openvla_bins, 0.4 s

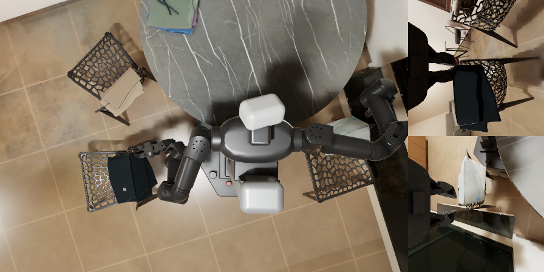R 879 -109 1866, 23 33 92, 91 -40 -9, 37. L -383 97 2001, -76 21 61, 23 97 -5, 8. Camera 2004, -2 2 -100

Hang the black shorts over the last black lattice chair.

128 128 128 128 128 128 104 128 127 130 128 128 128 0
